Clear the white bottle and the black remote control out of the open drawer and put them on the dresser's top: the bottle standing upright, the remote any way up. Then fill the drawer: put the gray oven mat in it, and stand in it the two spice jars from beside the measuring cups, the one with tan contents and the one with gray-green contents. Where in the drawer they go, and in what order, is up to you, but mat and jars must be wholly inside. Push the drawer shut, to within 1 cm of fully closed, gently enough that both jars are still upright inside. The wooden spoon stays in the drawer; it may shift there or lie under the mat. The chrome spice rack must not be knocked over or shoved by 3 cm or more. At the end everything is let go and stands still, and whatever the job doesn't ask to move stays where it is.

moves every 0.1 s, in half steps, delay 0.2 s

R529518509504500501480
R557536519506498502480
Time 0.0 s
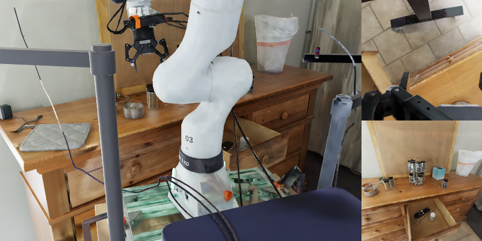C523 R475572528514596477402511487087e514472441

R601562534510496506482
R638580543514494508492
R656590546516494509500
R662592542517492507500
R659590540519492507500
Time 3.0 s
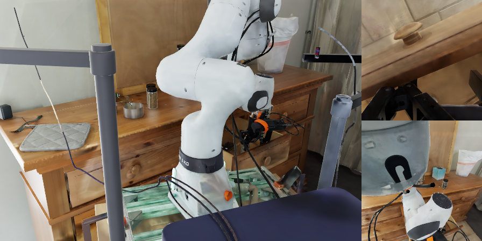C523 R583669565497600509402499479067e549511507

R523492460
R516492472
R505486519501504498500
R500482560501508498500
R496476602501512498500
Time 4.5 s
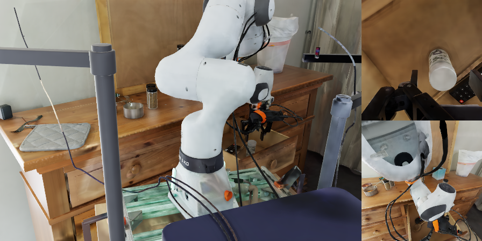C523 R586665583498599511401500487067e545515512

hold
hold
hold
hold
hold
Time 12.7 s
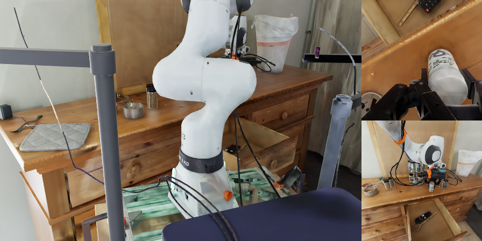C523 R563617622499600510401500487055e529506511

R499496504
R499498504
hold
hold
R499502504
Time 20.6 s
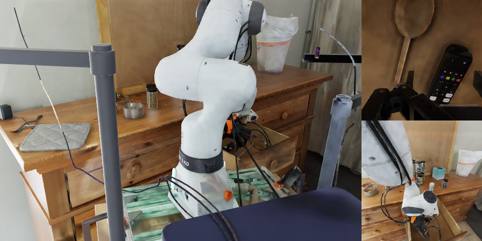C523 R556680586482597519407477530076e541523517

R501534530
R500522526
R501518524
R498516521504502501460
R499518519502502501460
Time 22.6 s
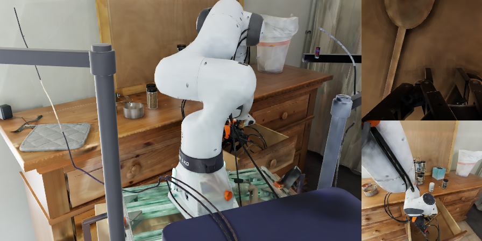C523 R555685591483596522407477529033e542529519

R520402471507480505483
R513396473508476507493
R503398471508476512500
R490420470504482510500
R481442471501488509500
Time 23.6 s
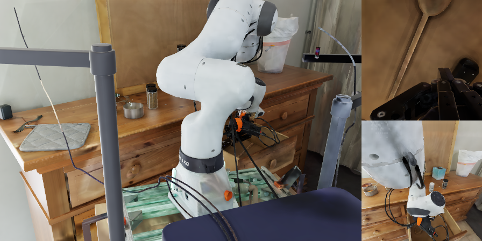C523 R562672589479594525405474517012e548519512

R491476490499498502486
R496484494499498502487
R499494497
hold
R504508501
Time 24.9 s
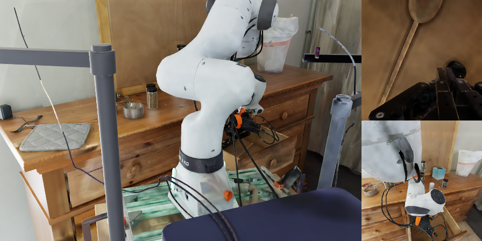C523 R559668586476594524405472515006e548515511

R503502508
R503502508
R502502505
hold
hold
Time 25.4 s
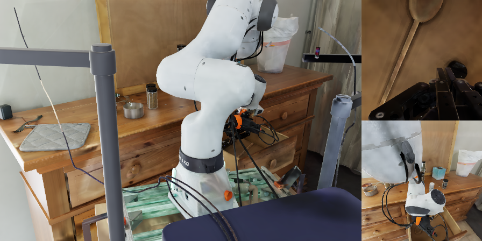C523 R560669587476594524405472515006e548516511

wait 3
R499500497e498498499
R497502497500498500495e497500501
R496506494501496503514e497502503
R492510493502492505500e496504505
R487514490505488509500e495508507
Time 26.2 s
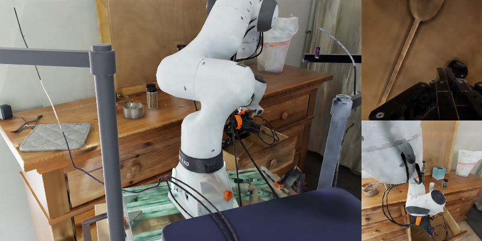C523 R560669587476594524405472514002e548517511

R484516491507486509494e494510509
R480516496511484511486e492512510
R475516503514482512488e490516513
R473516508518480514500e488518514
R472514517521480513500e488520514
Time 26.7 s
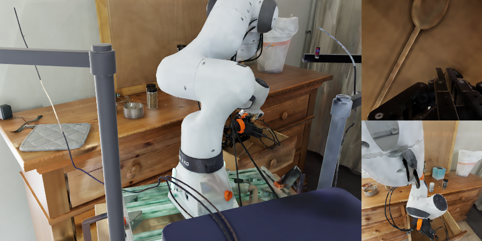C523 R558672584469592525406467504006e548518512

R471512523526480510500e490520515
R473508530530480510500e490522515
R472506536536480508494e487522516
R478502545539480505514e487522516
R482498551542482502500e487522516
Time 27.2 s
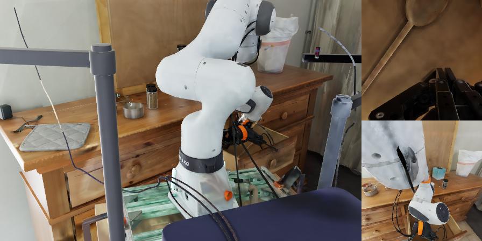C523 R553674587459585533409462485005e547521514

R486494557543484500500e488522514
R489492558545486496495e488522514
R494490558543488494486e488522513
R498488558542490493487e488520513
R502488555538492492500e489518511
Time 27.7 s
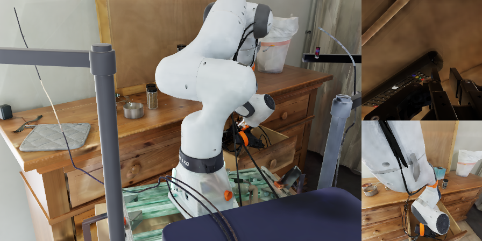C523 R550673596454574549412468465009e546524516

R505488552534494490500e489516511
R505488545530496490500e490514509
R505490536525498493500e491512507
R502494527517500494494e493508506
R501498518512502496514e493506506
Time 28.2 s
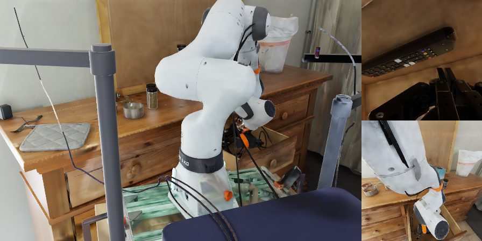C523 R551671604455565560413481455006e545527517

R500500511507502499500
R499500508504504500500
R500500506504504500494
R500498506504504500486
R499500504502502501487
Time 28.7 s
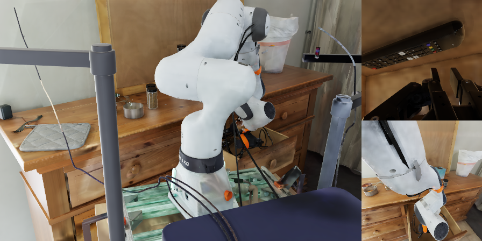C523 R551670605455564563413484454019e544528518

hold
hold
hold
hold
hold
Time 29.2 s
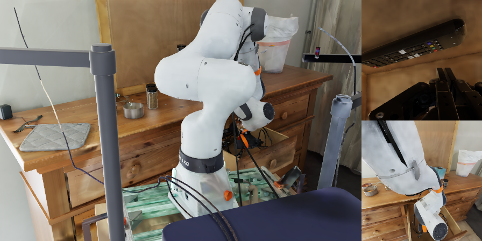C523 R551670606456563564412485454006e544528518

R490518520
R478536539
R468550552
R463560559
R471556551
R480548544
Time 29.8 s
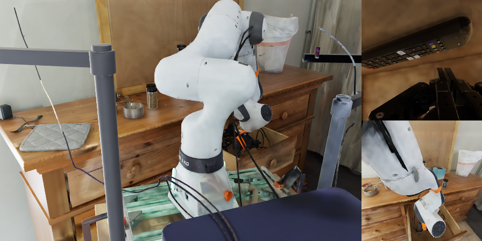C523 R547674611455562564413485453006e542533520

R496536531496506499495
R506526522496506499514
R517516505494508498500
R525510493491508496500
R531508476478510489494
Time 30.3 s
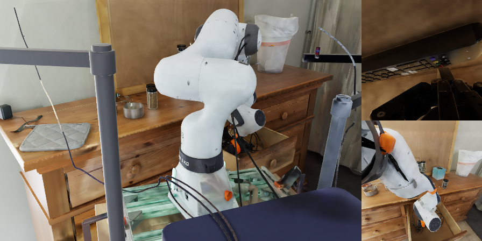C523 R544681616454562564414485452012e540540523

R539506462470510484486
R542504450461510480488
R539498440455508478500
R539494436455510478500
R541490435455512478500
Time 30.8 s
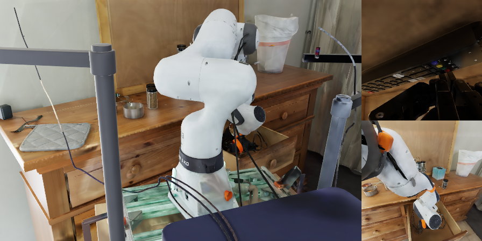C523 R550683612462573557410486458006e537539523

R539488440462512482500
R535488445467512485494
R527480455478510491514
R518472462483508493500
R521446459487508495540
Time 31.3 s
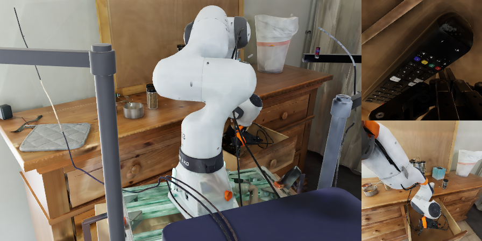C523 R556684606473586544407488465002e531536524

R525422454489508496540
R542420450483524493540
R553428448480540492537
R552446450476544490528
R545464453476542490519
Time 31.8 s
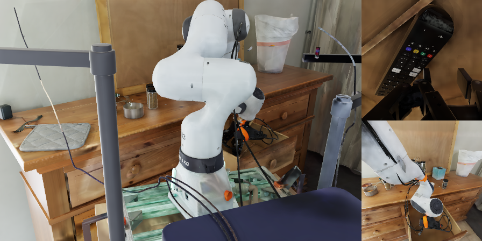C523 R563676603479588542404489475048e529530523

R526476461481530493509
R513484468487518495500
R507486473491510496500
R505486476493506497500
R507486477494504498500
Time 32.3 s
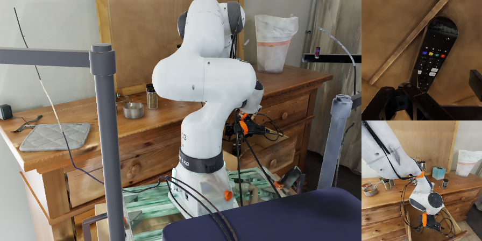C523 R567673600488592537401490493066e526527522

R505486478494504498500
R500486483
R498488488
R495492496
R494496498
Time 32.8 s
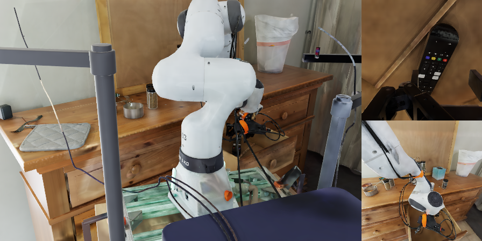C523 R569672597490593535401491495066e525525522

R496502500
R499504502
R501504503
R503504503
R506504502
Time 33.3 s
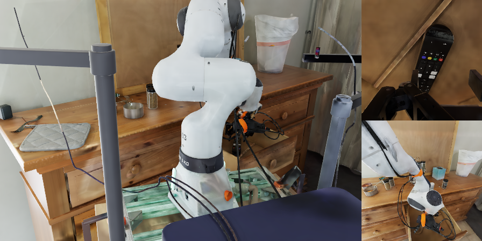C523 R568671596489593535401491495066e525524521

R505504504
R505504504
R503502503
R500502504
R500502504
R500502504
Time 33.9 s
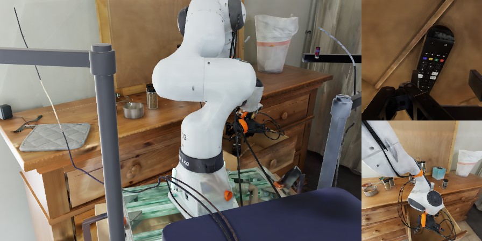C523 R568671596489593535401490495066e526524521

R502502505
R502502505
R503502503
R501504503
R502504501
R502504501
R514512519496504505500
R527520539493510512500
R524540546492512514500
R516560545495510513500
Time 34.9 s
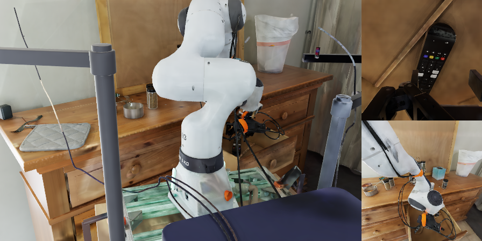C523 R569671598489593534401489496066e526526522

R505570536496508509500
R494574530496504505500
R490560524
R489544522
R491524518
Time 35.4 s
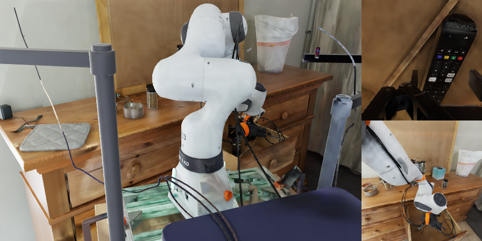C523 R571681604487593533401486500066e528536524

R492510514
R492502510
R493498508
R492498503499504504460
R493500501499502504460
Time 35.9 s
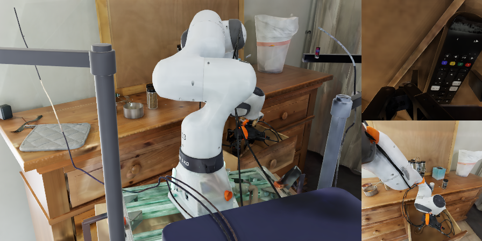C523 R571685606487593533401486500066e528541525

R494502498499502504460
R496502499499500502460
R499500497498500499460
R499500497498500499460
R499502497498500499460
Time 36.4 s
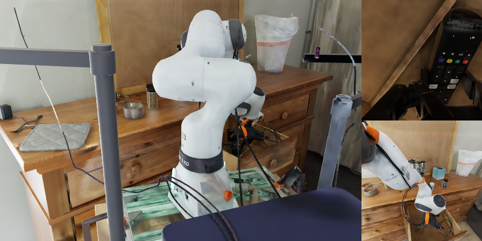C523 R570684606485593533401484501047e528541525

hold
hold
hold
hold
R504472489
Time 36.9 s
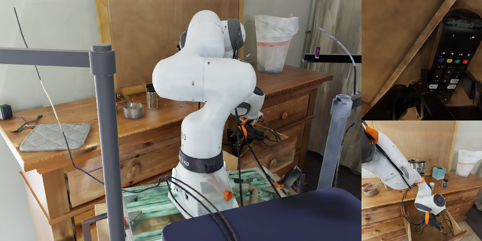C523 R570684606485593532401484502047e528540525

R510444480500502500490
R515402457501514498490
R517364431501526496490
R510330411502534494490
R503310396503540493490
R486300391503542497490
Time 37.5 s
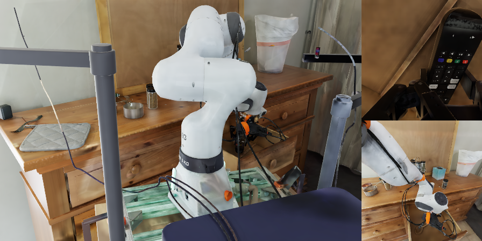C523 R575674602490594533401487509047e526530522

R471296389503542499490
R455296398503540503490
R444298404502536505490
R420310425501532507490
R404324444503528508490
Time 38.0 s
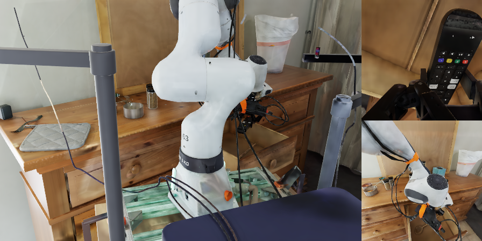C523 R575642590500594535406488533047e518504510

R375362484504520506490
R357396518505514504490
R349436549506508502490
R354462568504506500490
R377482571503504497490
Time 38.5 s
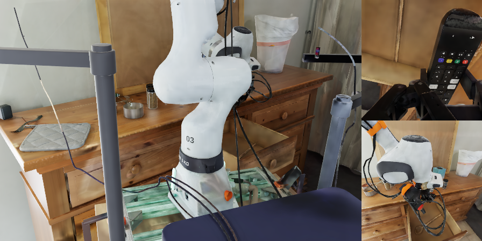C523 R554618591500594534412484544047e508488494

R401490574504504495490
R443506561505502493490
R473522545505502493490
R499528530504502495490
R509526521506502496490
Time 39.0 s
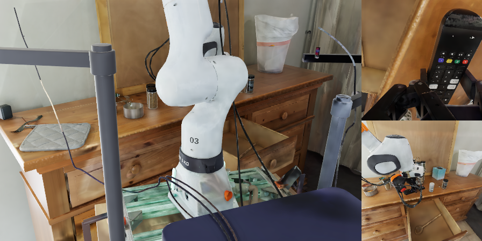C523 R532618601500594534412484545047e498490494

R507520520507502499490
R505516519507500499490
R505506519509500499490
R505500519509498499490
R504494517509498499490
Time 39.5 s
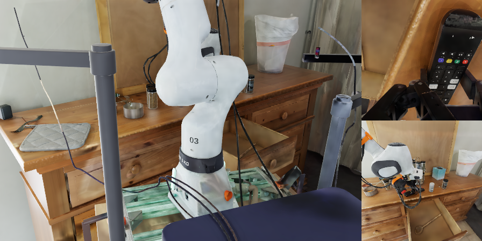C523 R533624601502595532413486547047e496493497

R505494515508498501490
R503494514508498501490
R504494512508498501490
R504494510507496499490
R503494508505496498490
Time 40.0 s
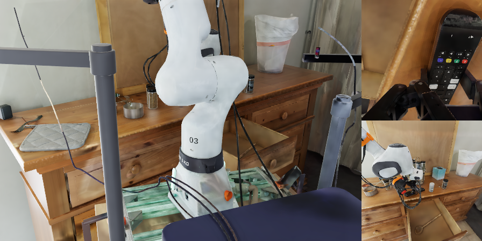C523 R533624602502594534413484547046e496494498

R500496504
R497496501
R498496499
R498496499
R499496497
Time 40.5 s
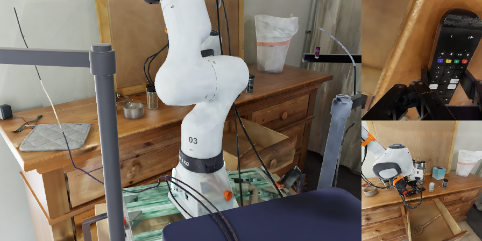C523 R533624604502593536412484545046e497494499

R499496497
R499496497
R499496497
R499498497
R499498497
R499498497
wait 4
R500500496
R500500496497500501522
R500500496497500501522
R500500496497500501522
R500502496497500501516
